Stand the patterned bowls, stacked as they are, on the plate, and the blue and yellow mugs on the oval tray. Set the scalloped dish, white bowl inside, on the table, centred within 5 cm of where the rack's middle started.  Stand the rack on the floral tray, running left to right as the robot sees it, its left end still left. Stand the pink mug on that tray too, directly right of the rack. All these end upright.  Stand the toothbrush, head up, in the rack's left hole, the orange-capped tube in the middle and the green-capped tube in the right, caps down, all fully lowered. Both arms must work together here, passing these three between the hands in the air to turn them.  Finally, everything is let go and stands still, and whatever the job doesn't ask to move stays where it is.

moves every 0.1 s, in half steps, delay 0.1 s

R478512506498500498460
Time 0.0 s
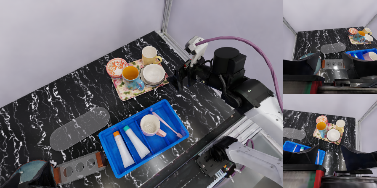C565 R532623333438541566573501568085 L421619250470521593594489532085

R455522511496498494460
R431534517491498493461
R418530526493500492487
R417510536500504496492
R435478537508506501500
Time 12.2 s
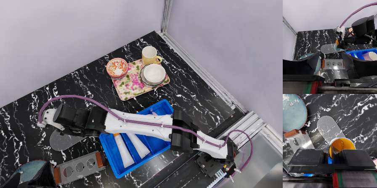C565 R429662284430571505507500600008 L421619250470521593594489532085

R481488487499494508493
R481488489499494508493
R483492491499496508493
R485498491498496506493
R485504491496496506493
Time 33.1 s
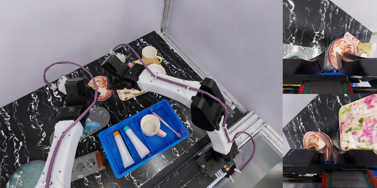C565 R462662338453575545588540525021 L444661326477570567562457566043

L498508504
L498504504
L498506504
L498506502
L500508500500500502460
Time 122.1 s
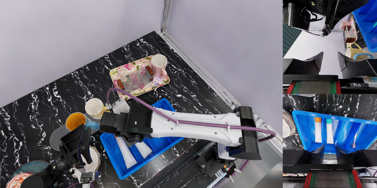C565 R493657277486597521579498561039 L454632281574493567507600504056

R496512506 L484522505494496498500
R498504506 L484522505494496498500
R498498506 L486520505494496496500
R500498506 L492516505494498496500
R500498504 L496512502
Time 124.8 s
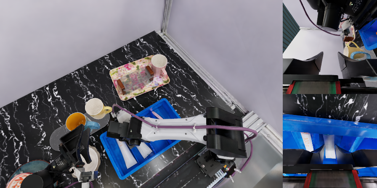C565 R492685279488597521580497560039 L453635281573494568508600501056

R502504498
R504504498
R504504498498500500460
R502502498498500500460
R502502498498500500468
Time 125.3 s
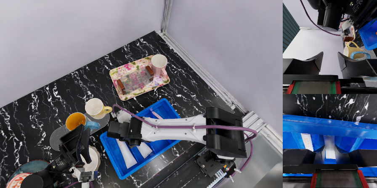C565 R492685278488597521580497560032 L453635281573494568508600501056

R502500498500500500469
R502500498500500500469
R504480498
R506458496
R507428491
R509398489
R503370490
R501354490500498506490
R505364490
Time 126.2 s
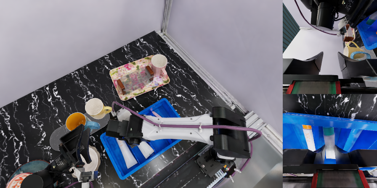C565 R494677278490597521581496559032 L453635281573494568508600501056

R509382487
R513416487
R511440487
R507454487
R499458490500500506490
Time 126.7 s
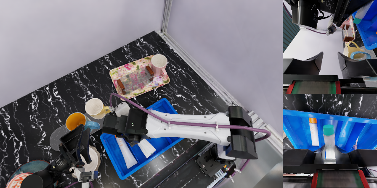C565 R495665278491597520581495559032 L453635281573494568508600501056

R493456490501500510490
R491460493501500510490
R494470494501500508490
R496486496
hold
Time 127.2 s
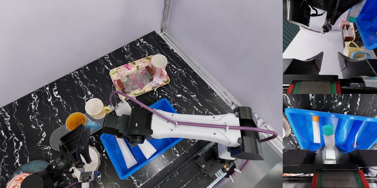C565 R495659277487597521581498559032 L452635281573494568508600501056

R500510500
R498510500
R498510500
R498508500
R498508500
R498508500
R498508500
R498508500
R498506500
R498504500
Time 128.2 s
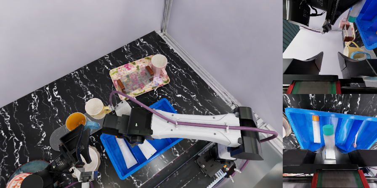C565 R495660277488597521581497559032 L452635281573494568508600501056

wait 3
R502494502496498506490 L530498500500508500500
R504488504491498511490 L562498499502516500500
R506486504491498511490 L564498499502518500500
R517478507485498515490 L582498498502522500500
R521468510483498519490 L584496494502524502500
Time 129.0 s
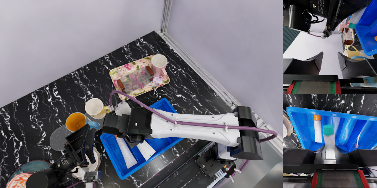C565 R494660276486598517581501559032 L459636281577494564508600501056

R525460510480498526490 L596496491502526500500
R519464507484496521490 L578496492502522500500
R514466503482494523490 L577496488502522500500
R514468501480494524490 L579496486502522500500
R518470503478494524490 L591496481502526500500
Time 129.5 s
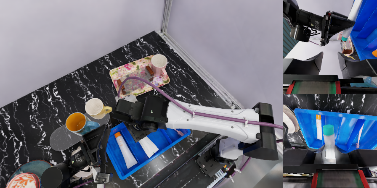C565 R497655278475597507581517557032 L472636280584494553508600500056

R523460506472494530490 L597494479502526500500
R523450506469494536490 L587494477502524500500
R524446502465492541490 L555494484502516500500
R524444500463490543490 L531494490502510500500
R522444494461488545490 L516494495
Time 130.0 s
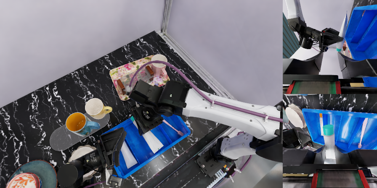C565 R501649281461592492578538550032 L487636277591494541508600498056

R519444493461488545490 L510494495
R517448489463488543490 L525494508
R513450487469488540490 L534492520
R511456483473488536490 L538492527
R509464483480488530490 L530492528
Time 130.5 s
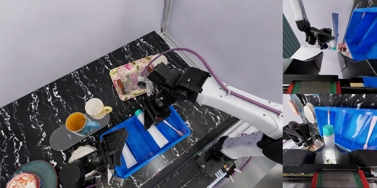C565 R505641283444579474569561539032 L489635277591493540508600498056

R507470483486490525490 L522500530
R507474483490490521490 L520504529
R507478485491492519490 L522504528
R507478487493492519490 L522502526
R509480489493494517490 L522500524
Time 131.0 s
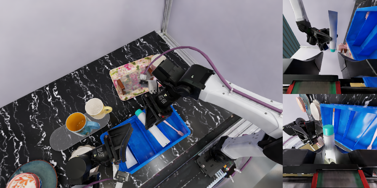C565 R505639283439572467563569536032 L493634280591493540508600498056

R509480489493494517490 L520500525
R509480489493494517490 L520500525
R507482489493494515490 L517500519
R507484487495494512490 L513502515
R507486487495496512490 L511502511
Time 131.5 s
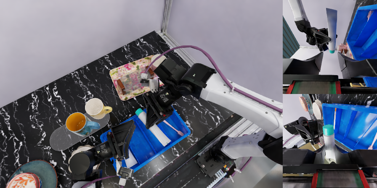C565 R506637283437570466560572535032 L495634283591493540508600498056

R507486487497496512490 L509500511
R507488489497496510490 L509500511
R503486492497496510490 L511500509
R500490496499496508490 L509500507
R500496498 L506500504
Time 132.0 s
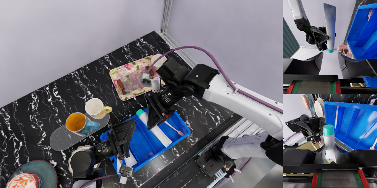C565 R506636282435567464557575534032 L496635284591493540508600499056

R500500498
hold
hold
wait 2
L515498511
L528498520
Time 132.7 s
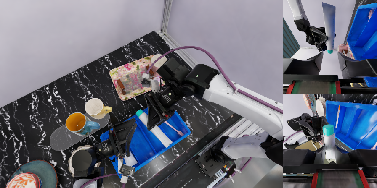C565 R506636281434565463555576535032 L496634284592493540507600499056

L530498520
L526500520
L517502519498496502500
L515500519
L513500517
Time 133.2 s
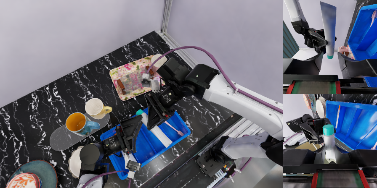C565 R506635281434565463555576535032 L502634288592494539507600499056

L515502513
L511504509
L509502509
L509498509
L511498511
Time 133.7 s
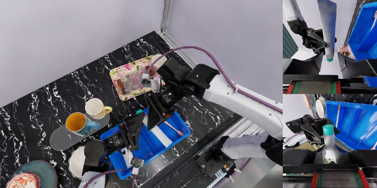C565 R506635281434565463555576535032 L505634290592495540506600499056

L509498507
L504500504
hold
hold
L500498500500502500460
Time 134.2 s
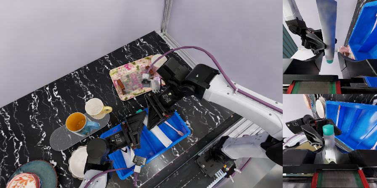C565 R506635281434565463555576535032 L506634291591495540506600499056

L500498500500502500460
L500498500500502500460
L500498498500502500473
L502498498500502500473
L502498498500502500473
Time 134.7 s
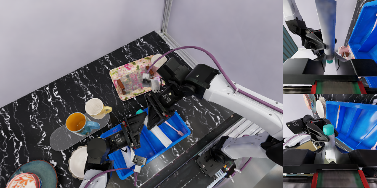C565 R506635281434565463556576534032 L506634291592495540506600499028

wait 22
R500502502500500500517
R500502502500500500517
R500502502500500500516
hold
R498498496 L496496504
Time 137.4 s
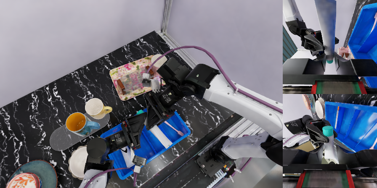C565 R507636282434566464556575536047 L507634291592495538506600498028

R498496496 L496496504
R498498496 L496498504
R513480511 L498498502
R526464526
R539444541502500500500
R544432547506496502500 L496498502
R541442533506492500500
R530454520516488499500 L498500506494498496490
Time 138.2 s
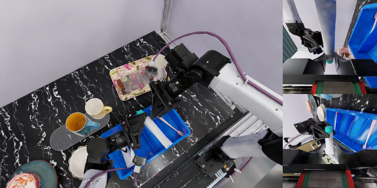C565 R511628291432567470555574538047 L507634291592495538506600498028

R519464511528484498500 L499500510487500493490
R509464513540484499500 L499502518473500486490
R505464520548484500500 L498506526460502481490
R504464524554486500500 L498514532450502478490
R506462526556486502500 L497526534444504476490
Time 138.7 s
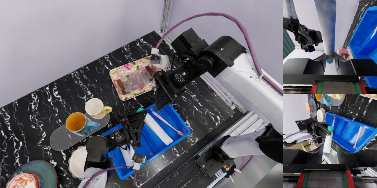C565 R513620296432570479551566555047 L507632293592493539512599490028

R506458528560488501500 L495530535440504474490
R504452530563488505500 L493532535438504475490
R501448534565488505500 L489530535438504473490
R497448538565488507500 L487528535438504473490
R495446542567488507500 L486530533438504473490
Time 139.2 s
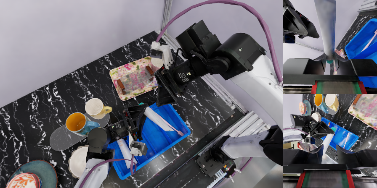C565 R514614300432573496545546577047 L508633299592491539525589462028

R495446544567488509500 L488528531438504475490
R493442545569490509500 L490528529438506475490
R493438545569490511500 L490526531438506475490
R491442541561492509500 L488530531438506473490
R493448539553492510500 L488536531436506473490
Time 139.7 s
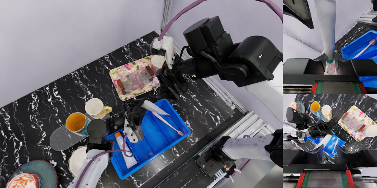C565 R513608305429569515537518591047 L507634305591489540536570438028

R492462531537496507500 L488536529436506475490
R492472523525498506500 L488530527440506476490
R493480515516500505500 L487526519452504482490
R493484511512500503500 L489526517457504483490
R495484508510500503500 L489530515457504483490
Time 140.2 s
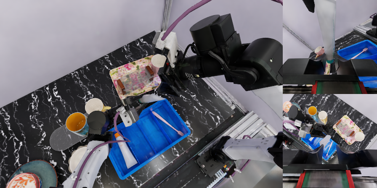C565 R513604308427565523534505594047 L507636310590488541542544421028

R494484506510500503500 L487528519457504483490
R494486506508500503500 L487528519459504485490
R496486504506500504500 L485526519463504487490
R498488502 L487524513471502490490
R500490500 L488524507477502494490
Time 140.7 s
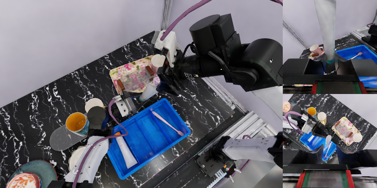C565 R513604309427564525534502594047 L507637314590487542543526414028

R500492500 L488524503484502497490
R500494500 L488522503488500499490
L488522503490500499490
L488520503492500499490
L488520503492500501490
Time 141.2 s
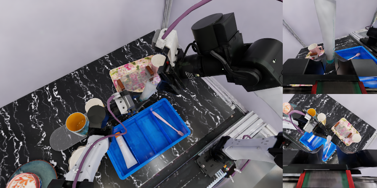C565 R513602310427563526534501594047 L507638314590488542544520412028

L490516503
L496506500
hold
L504498498
L504498500
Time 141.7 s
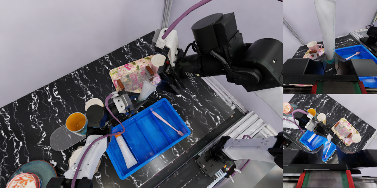C565 R513602310426563526534501594047 L505640314590490543544517412028

L504498500
L502496500
hold
hold
hold
L502496500
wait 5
R490518501498502500500
R480536503496502500500
R473552508
R469566508496504498500
R467560509
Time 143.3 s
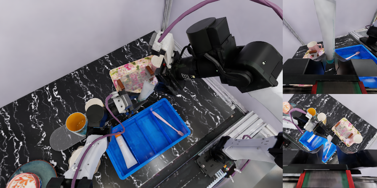C565 R510607310427563524533502594047 L505640314590490542544517412028

R469550510
R475538510500506502500
R481532511502506502500
R483530509
R486532507
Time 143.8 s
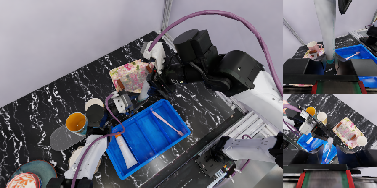C565 R506614311426563524532503595047 L505640314590490542544517412028

R488532505
R490530507
R490532505
R488532505
R490532503
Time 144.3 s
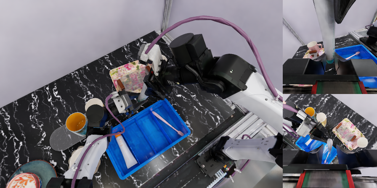C565 R504616312425562524533502595047 L505640314590490542544517412028

R494528502
R496526502496504498500
R498524502496504496500
R498524502496504496500
R500524502496506496460
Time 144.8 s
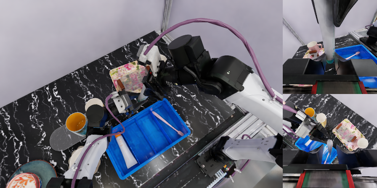C565 R503617312425561525533502595047 L505640314590490542544517412028

R500522502496506496460
R500516500498504496465
R500508502500502498487
R500508502500502498489
R500508502500500498489 L500496500
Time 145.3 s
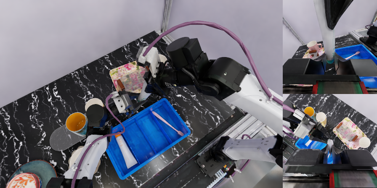C565 R503619312426562525534503594012 L505641314590490543544517412027

R500506502500500498489 L500494500
R502506502 L500494500
R502506502 L500494500
R502506502 L500494500
R502504502 L502494500
R502506500 L502494498
R502506502 L500494498
R502504500 L500494500
R502504500 L500494500
R502504500 L502494498
R502504500 L500494500
R502504500 L500494500
R502504500 L500494500
R502504500 L500494500504500500531
R502504500 L500494500504500500531
R502504500 L500496500504500500528
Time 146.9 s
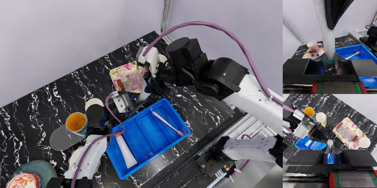C565 R503620312427563525535503594012 L505640314590489543544519412041

R500490496 L500516500490500501500
R498470496505498510490 L500528498482500501500
R496468496505498510490 L500532500480500502500
R496468496505498510490 L500532500480500502500
R496470496505498510490 L479526488482500501500
